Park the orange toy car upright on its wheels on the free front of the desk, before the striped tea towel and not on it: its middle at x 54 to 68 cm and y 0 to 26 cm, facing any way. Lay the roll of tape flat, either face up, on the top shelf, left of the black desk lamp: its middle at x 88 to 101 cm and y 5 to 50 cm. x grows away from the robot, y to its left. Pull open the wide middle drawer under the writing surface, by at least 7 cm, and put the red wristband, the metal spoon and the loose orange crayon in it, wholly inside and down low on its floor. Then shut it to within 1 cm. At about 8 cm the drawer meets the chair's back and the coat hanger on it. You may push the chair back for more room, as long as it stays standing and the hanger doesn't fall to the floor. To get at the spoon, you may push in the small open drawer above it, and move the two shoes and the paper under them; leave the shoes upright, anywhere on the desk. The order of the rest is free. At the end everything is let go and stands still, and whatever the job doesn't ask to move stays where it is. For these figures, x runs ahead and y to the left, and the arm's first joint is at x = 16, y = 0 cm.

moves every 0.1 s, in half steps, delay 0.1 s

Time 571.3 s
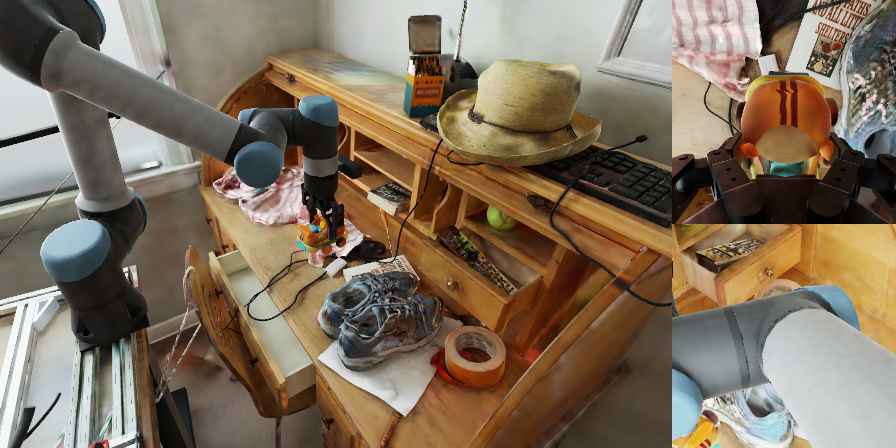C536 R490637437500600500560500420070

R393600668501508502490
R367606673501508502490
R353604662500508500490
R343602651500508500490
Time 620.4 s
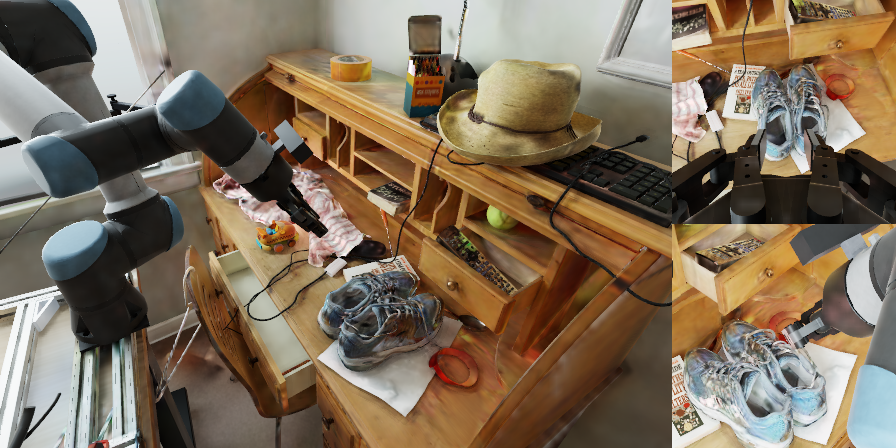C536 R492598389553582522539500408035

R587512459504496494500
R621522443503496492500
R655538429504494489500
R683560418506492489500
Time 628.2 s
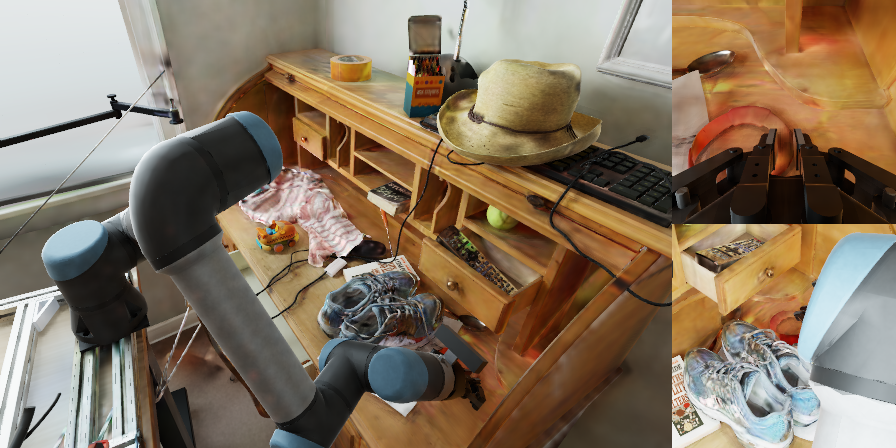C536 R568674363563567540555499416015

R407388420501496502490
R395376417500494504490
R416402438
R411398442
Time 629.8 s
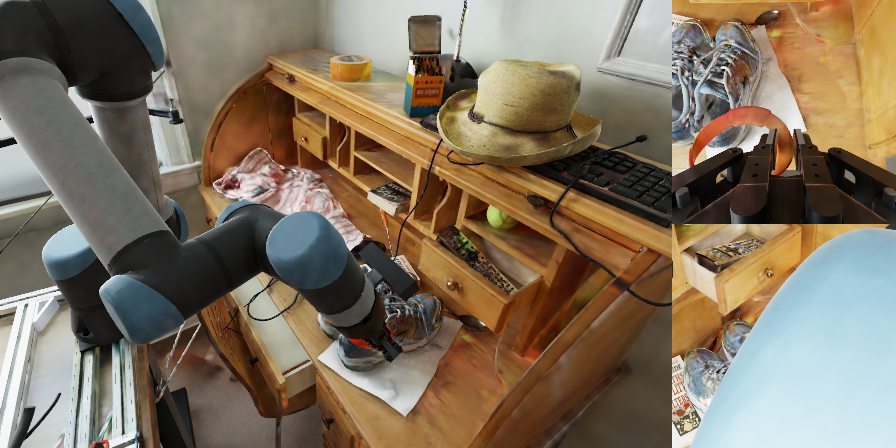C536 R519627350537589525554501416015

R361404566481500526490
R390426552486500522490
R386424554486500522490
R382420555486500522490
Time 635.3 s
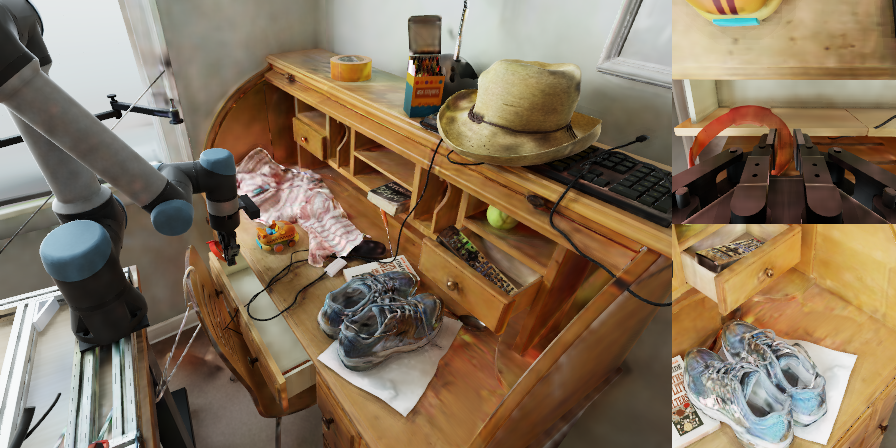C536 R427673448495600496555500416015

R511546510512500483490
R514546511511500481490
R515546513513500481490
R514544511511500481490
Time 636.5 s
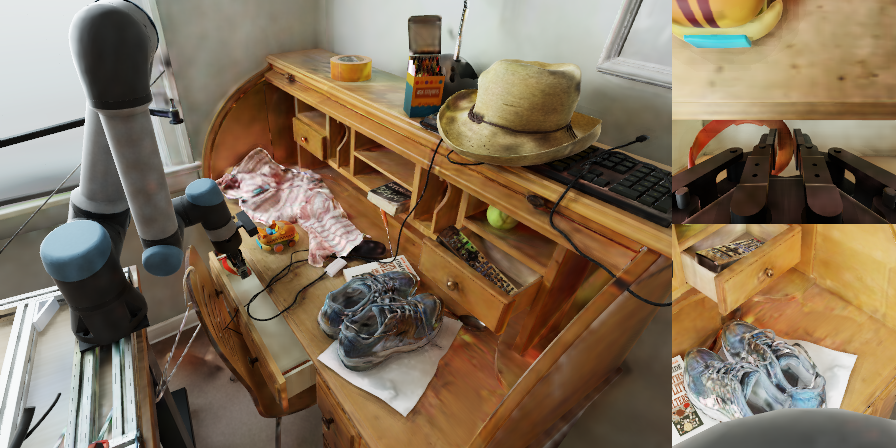C536 R433688452517598511555500416015

R505546506504500494490
R502548504
R501548502
R501540502
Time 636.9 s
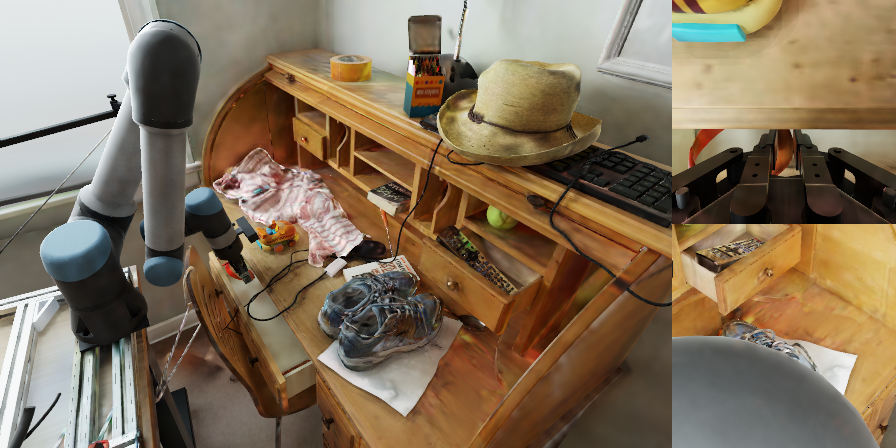C536 R434694453520597512555499416015

R505540502
R511540499
R515542499
R519544498
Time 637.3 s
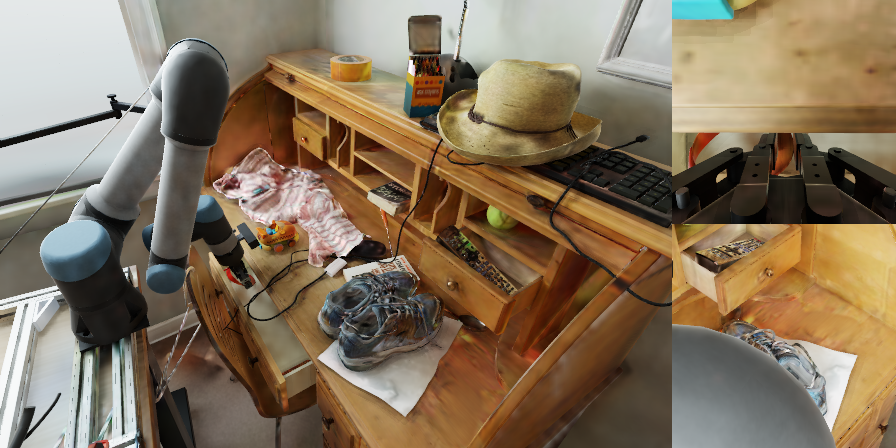C536 R435699453520597513555499416015

R519544498
R519542498
R521532488502500499514
R524524480502500499506
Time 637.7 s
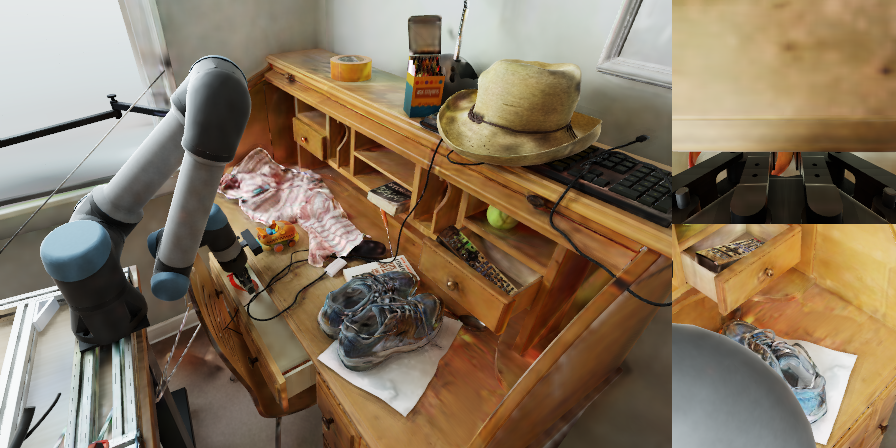C536 R436704452520597513555499416015

R526516470502500499506
R528510465500500500506
R529508462500500500505
R524506471
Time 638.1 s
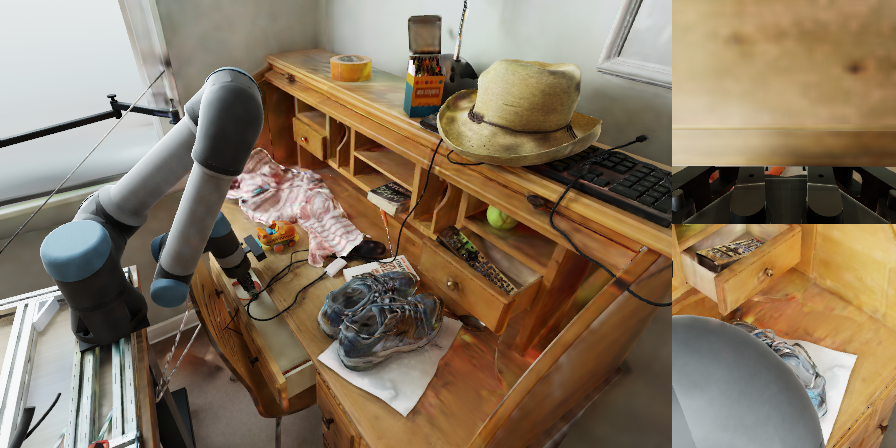C536 R439706449520597513555500416022

R505456473499500503514
R489408476498500505514
R481362474493500512514
R478336473489500519514
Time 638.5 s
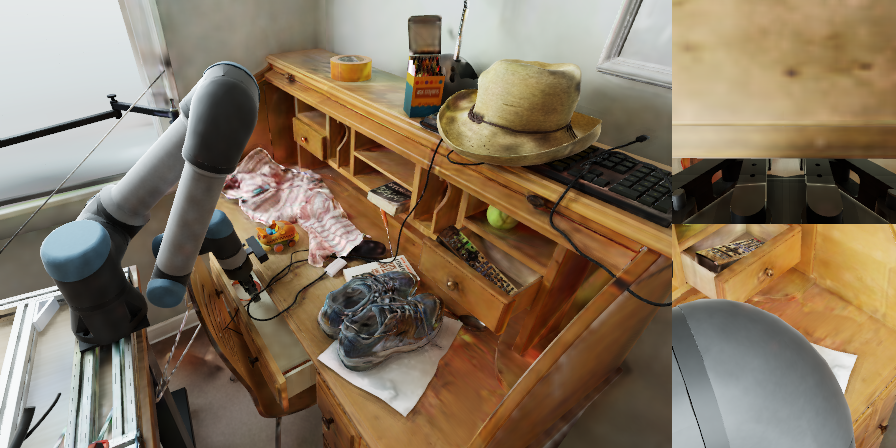C536 R441702446519597512555500416025

R480362476490500516506
R484356475493500512500
R488348475494500507500
R501338464499500503465
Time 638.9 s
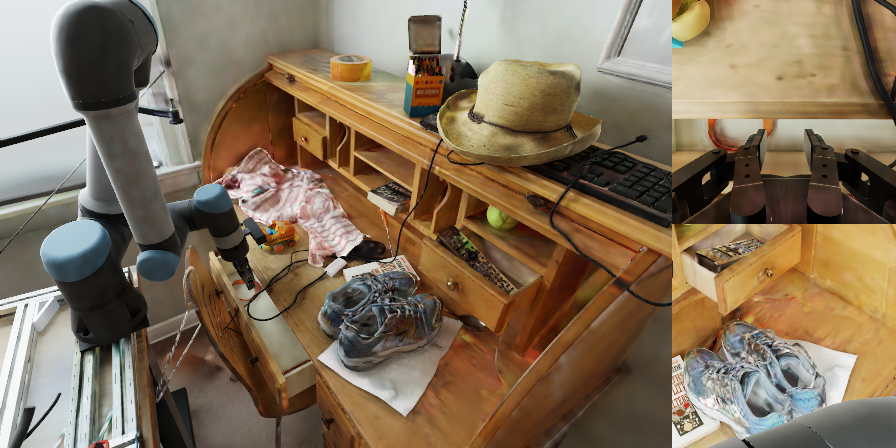C536 R438685443513599508555500416035

R511330453501500497465
R528334434505500491465
R544342420508500485490
R539382433509500487474
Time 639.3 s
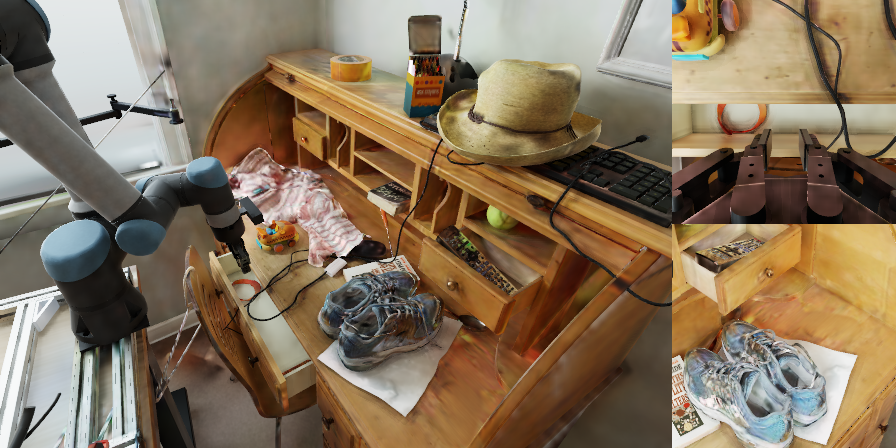C536 R440666437513599508555500416019

R546390425510500484487
R554392417511500481500
R562384407512500479500
R570374396514500478500
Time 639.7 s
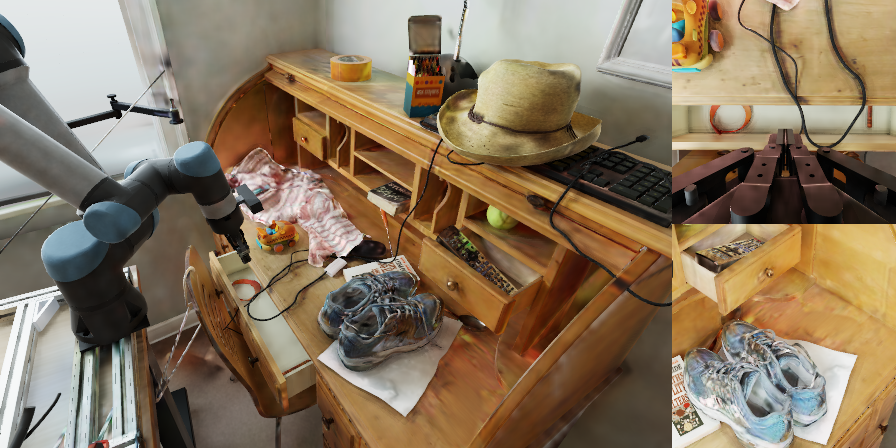C536 R445652428518597513555500416001

R572368391513500476499
R557396415511500481499
R557396414511500481499
R558394413511500481499
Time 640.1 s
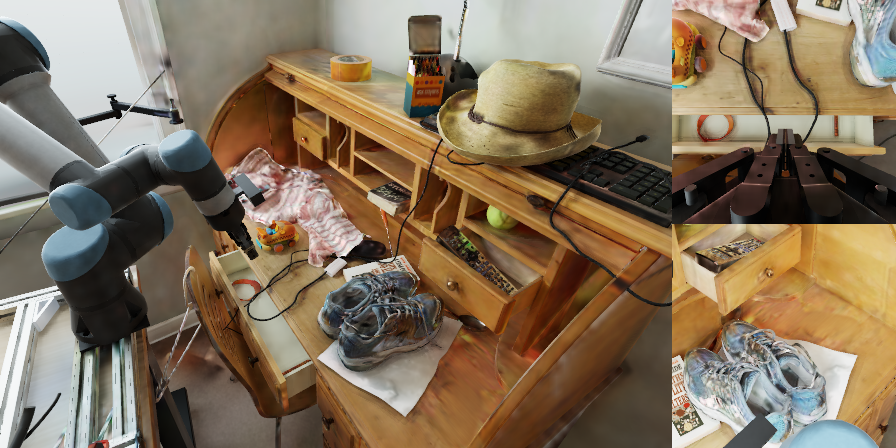C536 R453638416526595518555501416001

R565384403512500479499
R570374396513500476499
R556400418509500482499
R557396415511500481499
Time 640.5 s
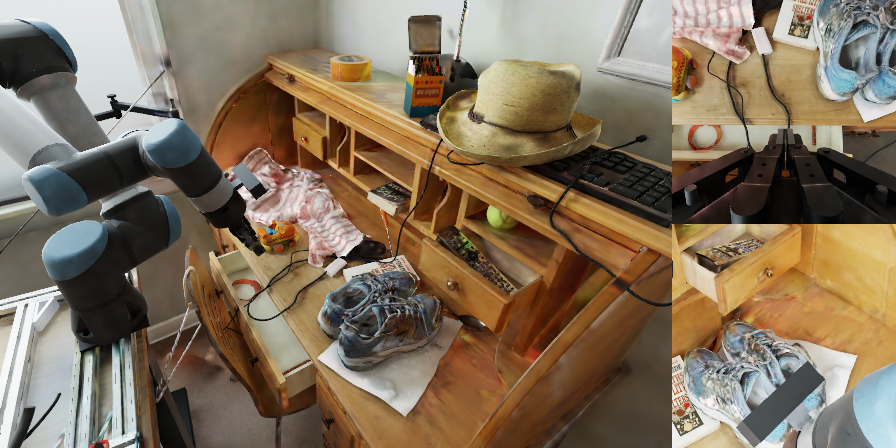C536 R461626405534591523555501416001

R558394411511500481499
R565384403512500479499
R570374394514500478499
R556400416509500482499
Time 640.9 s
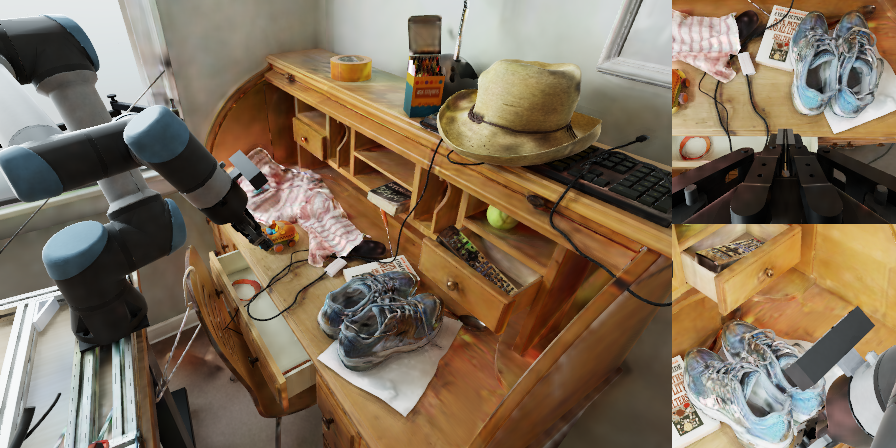C536 R468613394540587527555500416001

R557398414511500481499
R540426439507500488499
R529448458505500491499
R517468474502500495499
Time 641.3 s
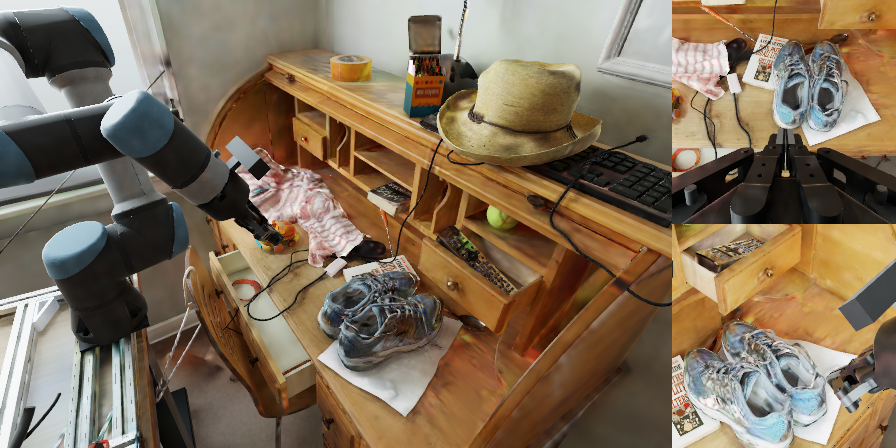C536 R474602384546583531555500416001

R509482487
R506488493
R503492496
R502494499
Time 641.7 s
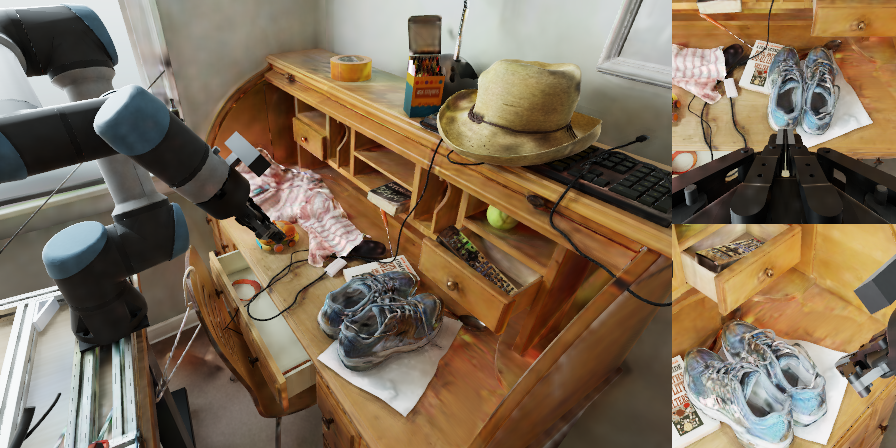C536 R475599382548582531555500416001

hold
hold
hold
hold
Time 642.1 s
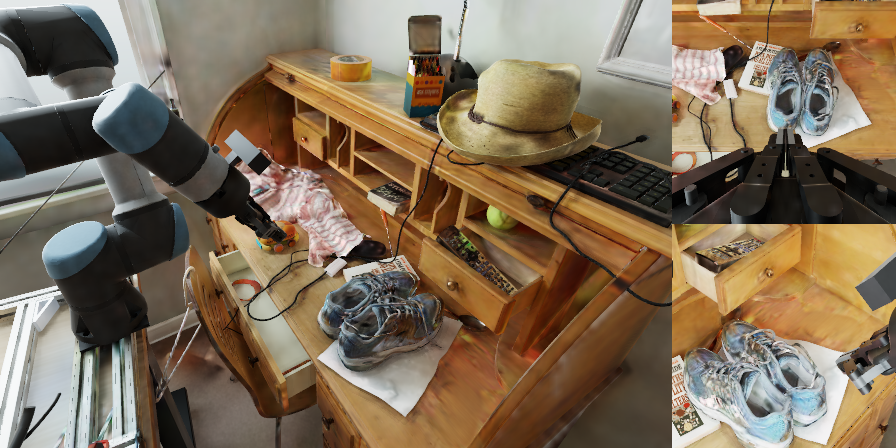C536 R476599382548582531555500416001

hold
R504500500
R519498493503498496499
R543496484506496495499
R574496474508492489499
R606498463511490486499
R639504452514486482499
R668516448516482482499
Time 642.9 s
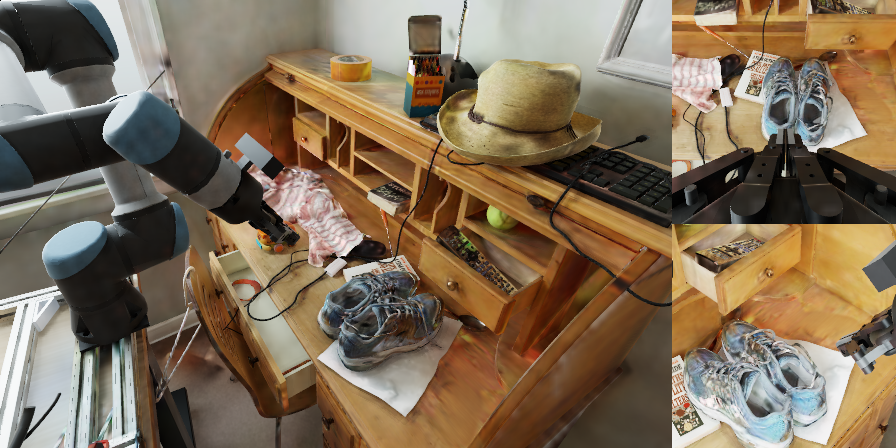C536 R483598379550579535557500418001

R693532445518480478499
R711554447521478475499
R727578451523476474499
R734606461525476473499
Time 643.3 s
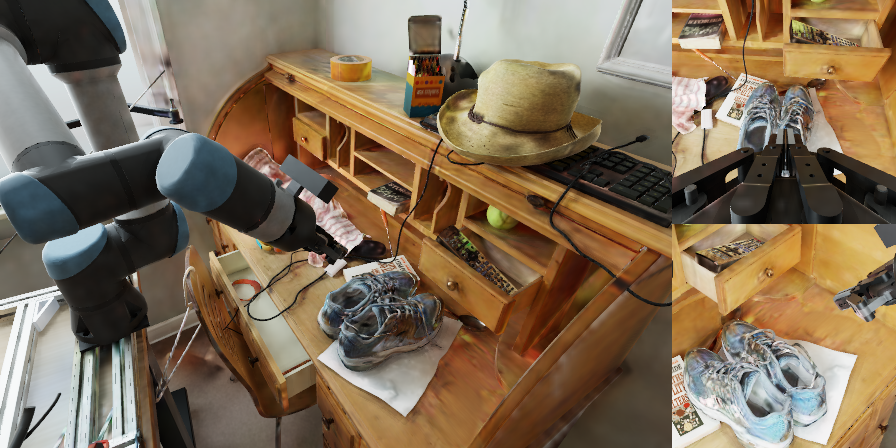C536 R505601372554572545563501422001

R680592475519480480499
R677612487521480479499
R674636500521480479499
R680664512524478476499
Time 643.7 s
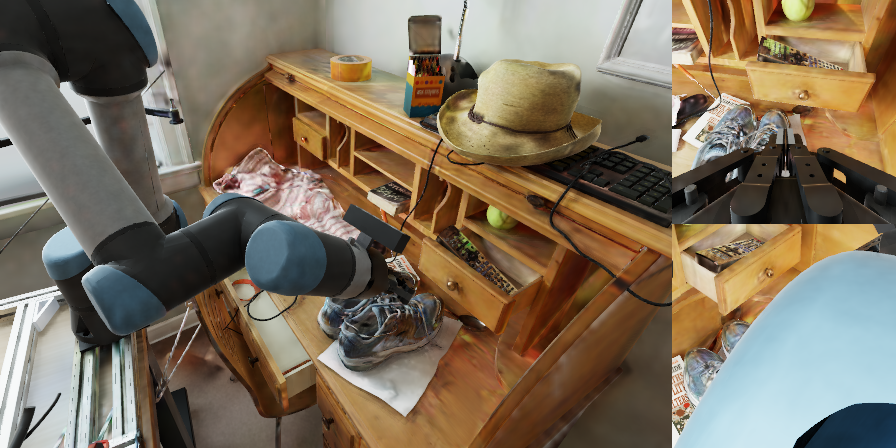C536 R530612368556561556570501429001

R680690526526478475499
R635654525519482480499
R621664536520484482499
R604670546518484483499
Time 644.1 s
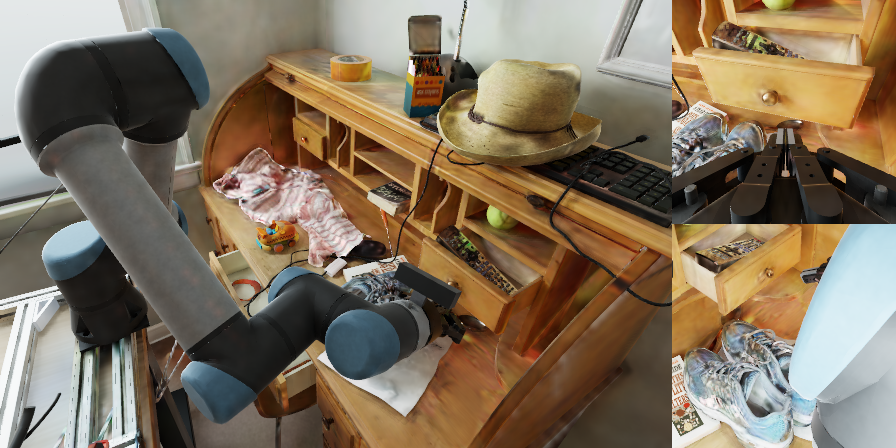C536 R550631370556550566576501435001

R594680555519484484499
R582682561519484484499
R567668561517486485499
R548644555515488489499
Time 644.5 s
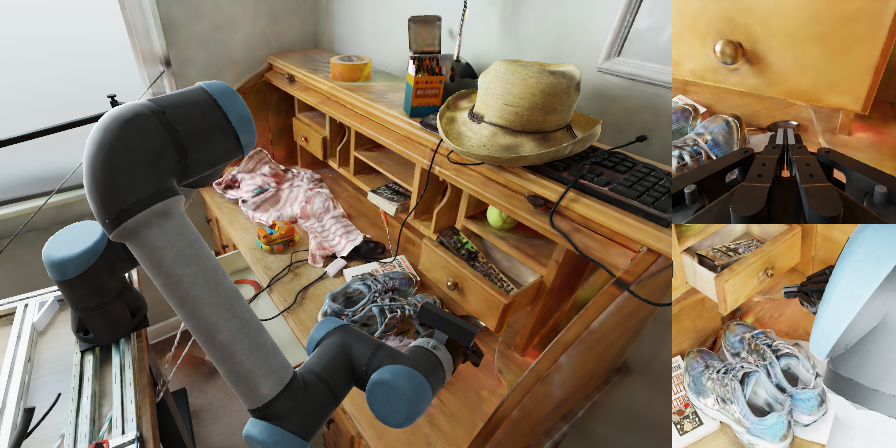C536 R562651375555541573580501440001

R532608545511492490499
R519572531506494495499
R509544520505496496499
R505524511
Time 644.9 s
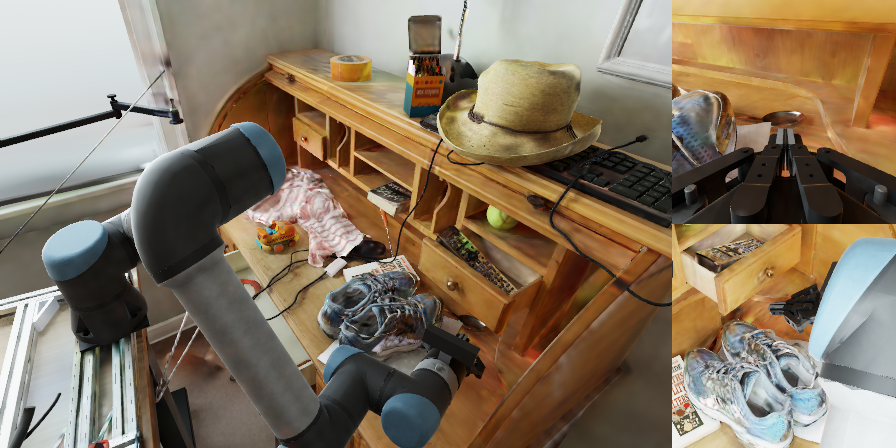C536 R567665380553535577582500443001

R501514506
R500508504
R499506503
R499506503
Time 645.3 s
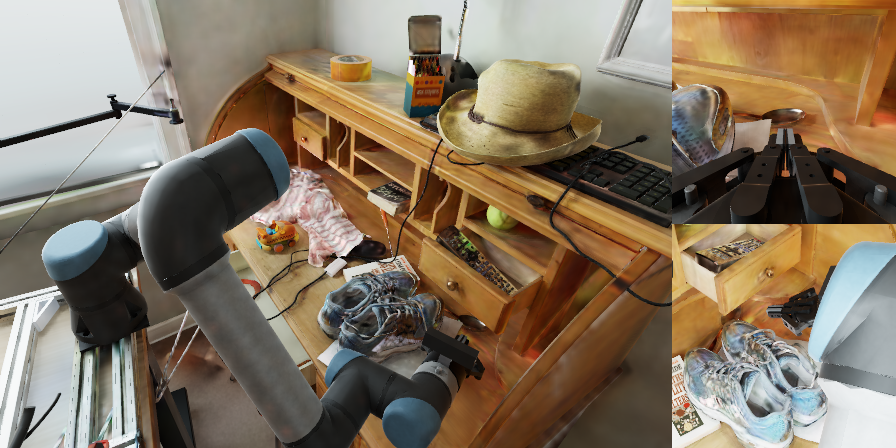C536 R567667381553534578583500444001

R501504502
hold
hold
hold
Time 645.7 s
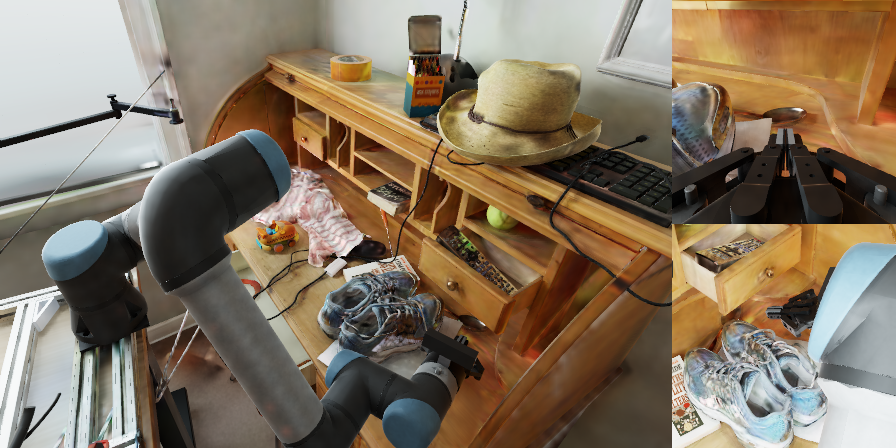C536 R567668382553534578583500444001

hold
R504502509502498499499
R511504519504494498499
R518508529507492497499
R521510534509488496499
R519508531507490497499
R519510531507490497499
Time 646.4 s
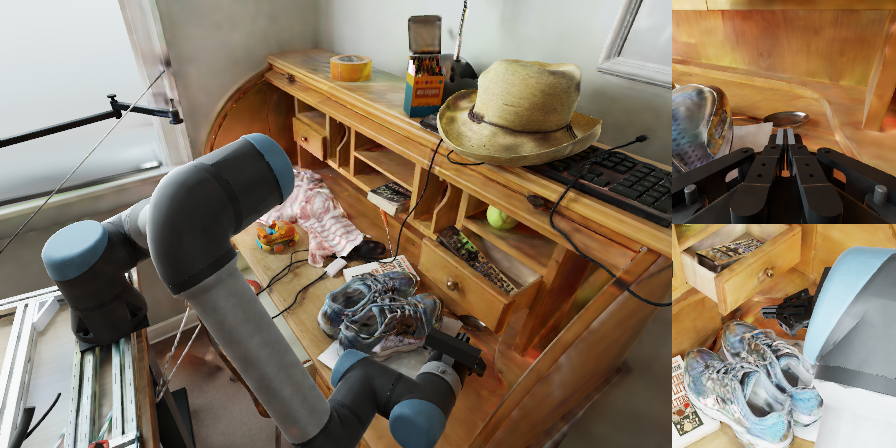C536 R569669384551531580584500446001

R520510533509490496499
R522510536509488496499
R522512538510488493499
R520510533506490495499
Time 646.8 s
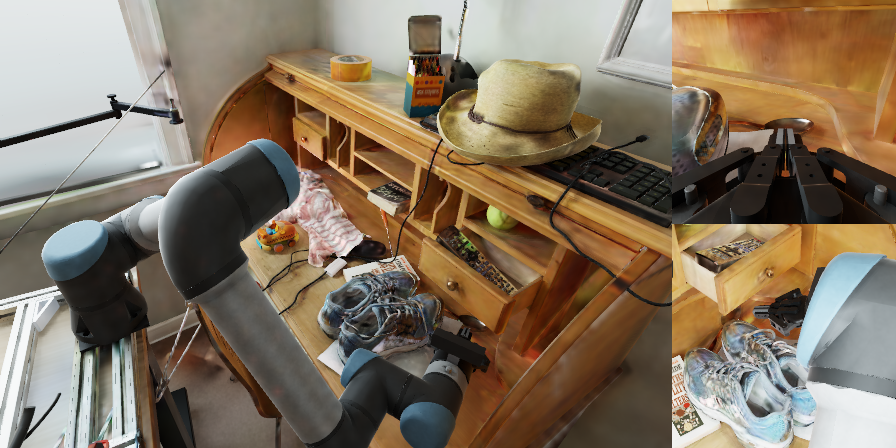C536 R572670388548527583587500450001

R520508533505490496499
R520506533504492498499
R520504533502492499499
R520504533502492499499
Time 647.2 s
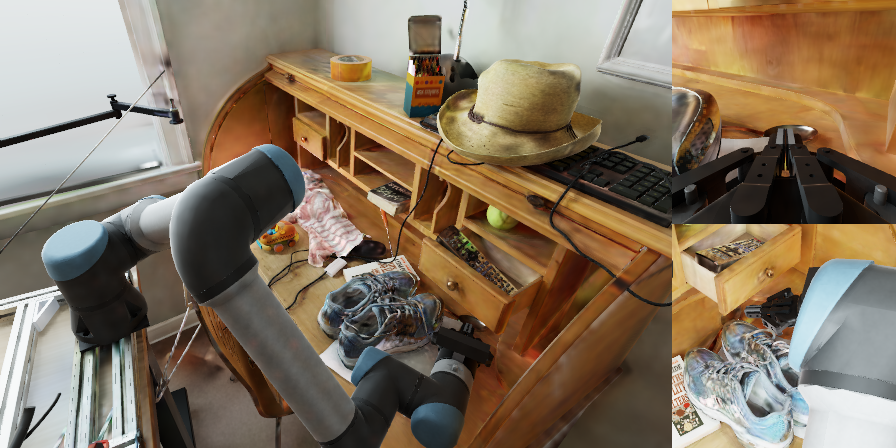C536 R574671392545525586589500454001

R519504531500492500499
R516504530500492500499
R515502526500494500499
R514502524
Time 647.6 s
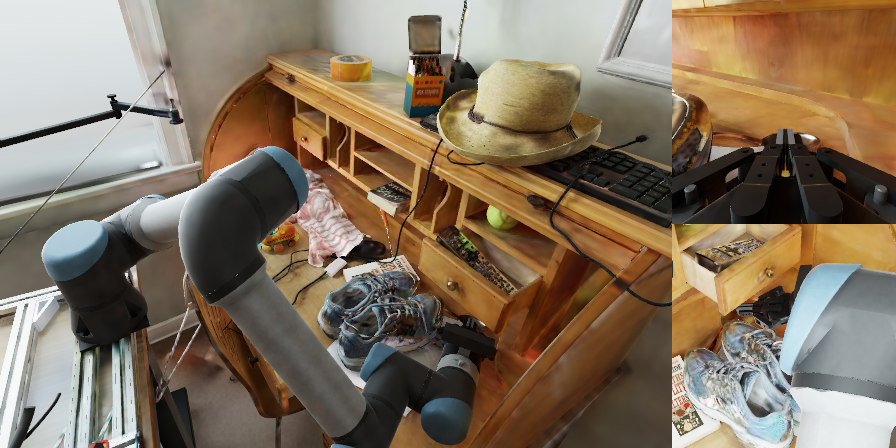C536 R577671396542524588590500457001

R512504521500494500499
R511504519
R510504517
R509502515
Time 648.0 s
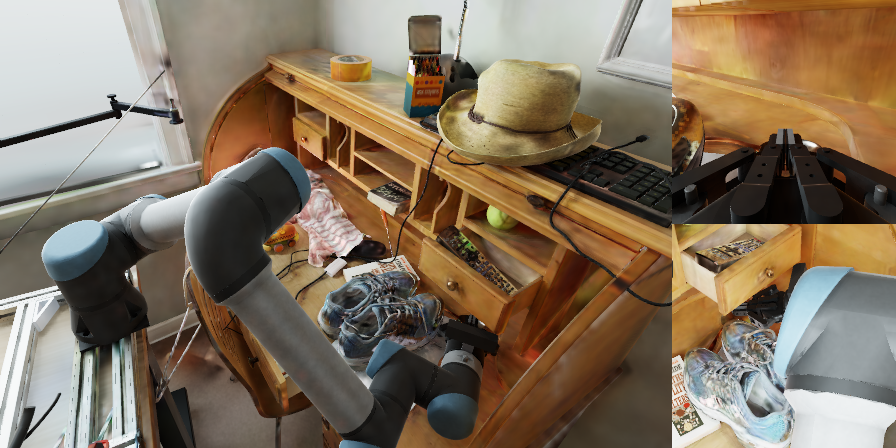C536 R578671399540524588591500459001

R509502514500496500499
R508502512
R507502510
R504502509
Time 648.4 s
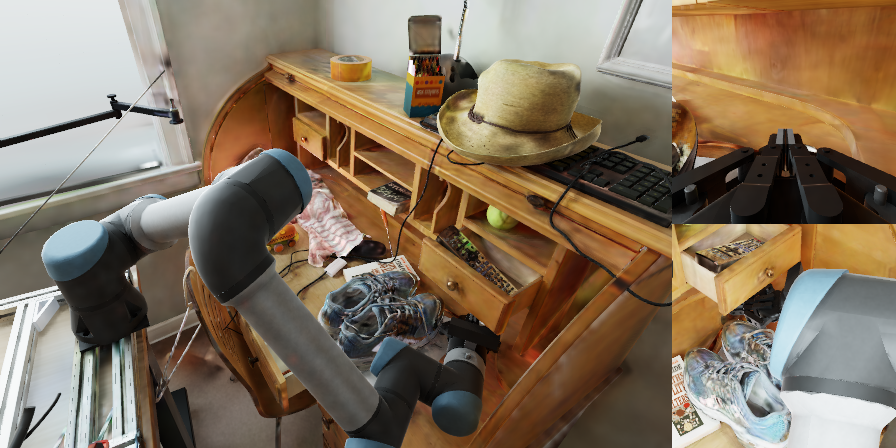C536 R579672401539524589592500460001

R503502507
R503502507
R503502507
R503502507
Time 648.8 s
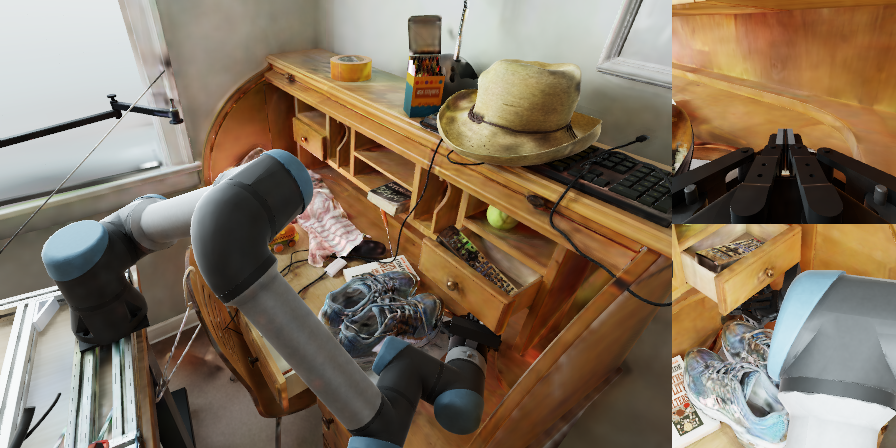C536 R580672402538524589592500461001

R503504505
R502506504498500501499
R501506502
R501508502496500502499
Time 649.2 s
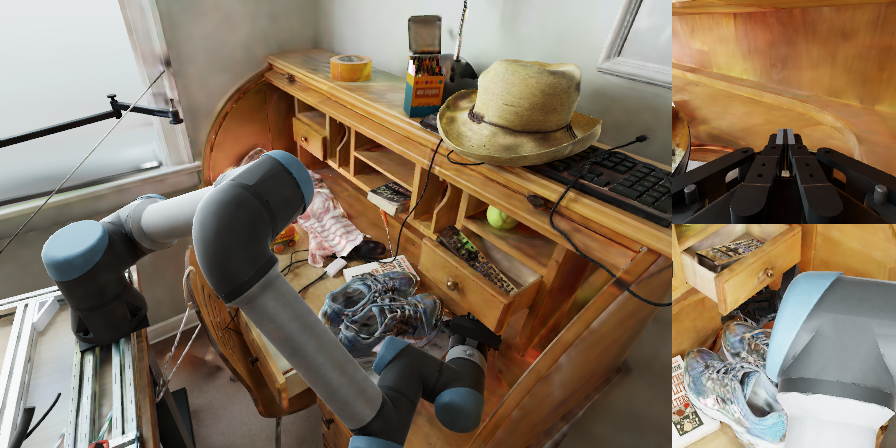C536 R580672402538524589592500461001

R500506500
R500508500
R500508500
R500510500496500502499
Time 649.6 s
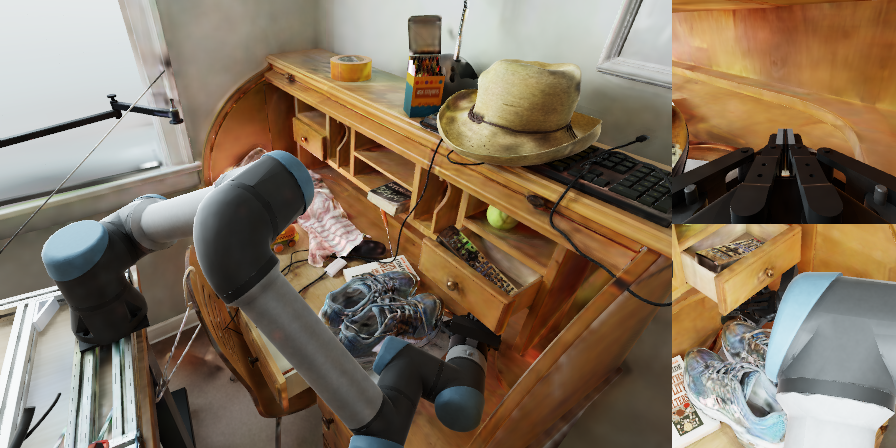C536 R580673403538525589592500461001

R500510500
R500508500
R500506500
hold
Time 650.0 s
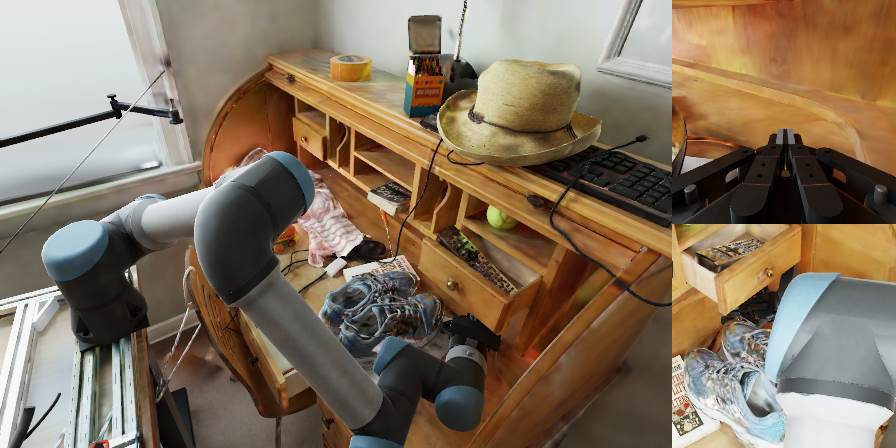C536 R580674403538526589592500461001

hold
hold
hold
R498504501
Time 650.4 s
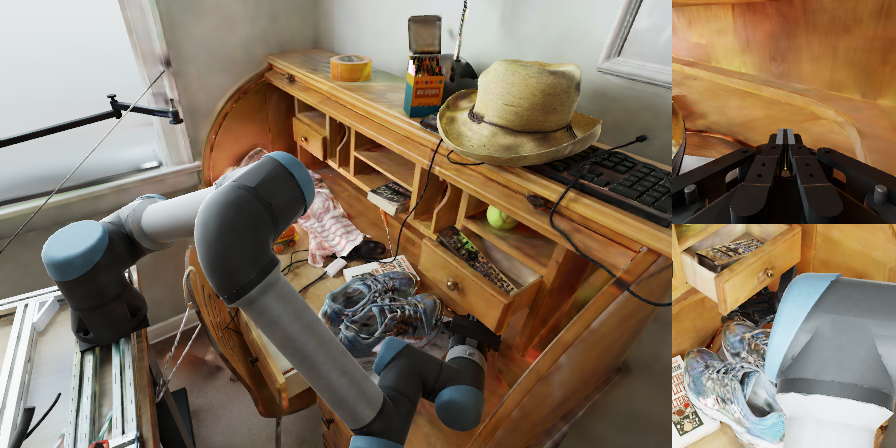C536 R580674403538527589592500461001

R498504501
R498504501
hold
hold
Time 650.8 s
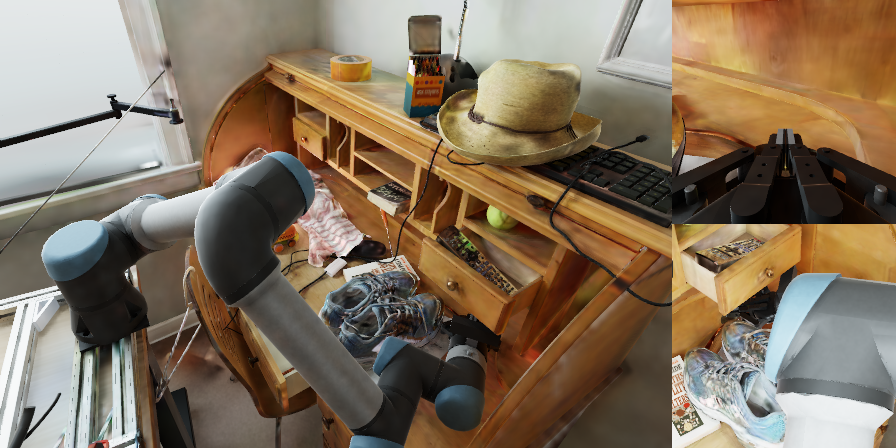C536 R580674403538527589592499461001

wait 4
R500502496
R502500490
R504500480501502502499
R507500472501506502499
R508502465501510502499
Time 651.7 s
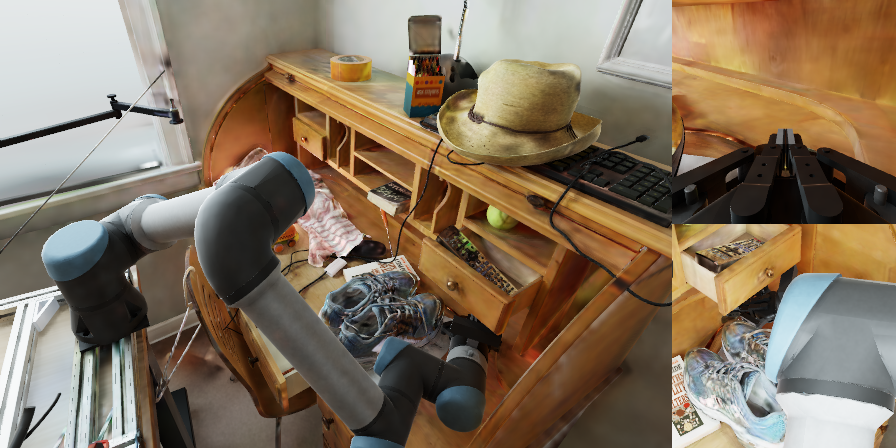C536 R581674402538527589592500461001

R507502459500512500499
R504502456498516501499
R497502457498516501499
R493502457497518504499
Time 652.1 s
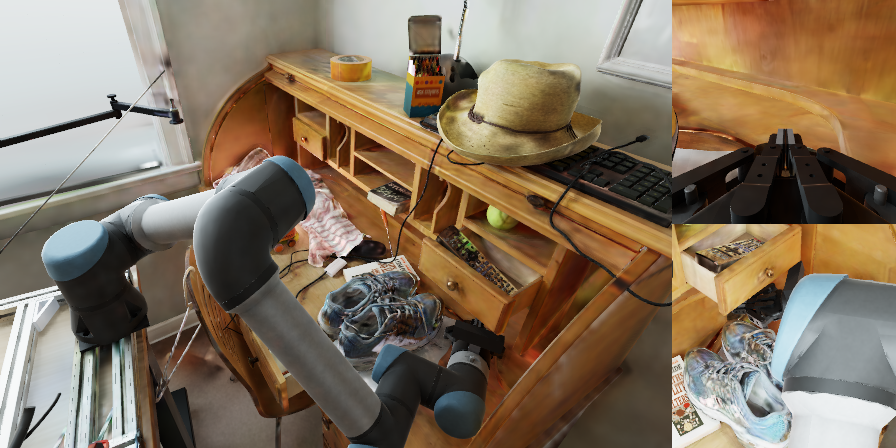C536 R582674398542527587590500457001

R489502459497518504499
R487502458497518504499
R487502458495518504499
R486500456495518504499
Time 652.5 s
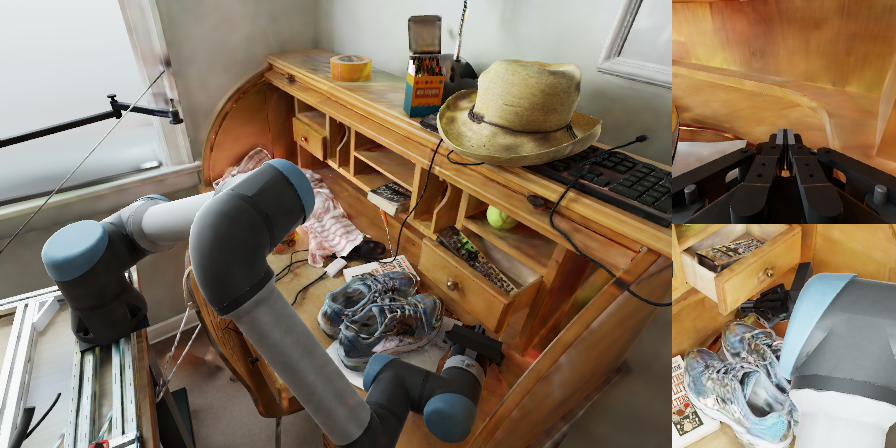C536 R581674393548529583587500450001

R486500456495520504499
R486500456495520504499
R484500457494520505499
R483500455494520505499
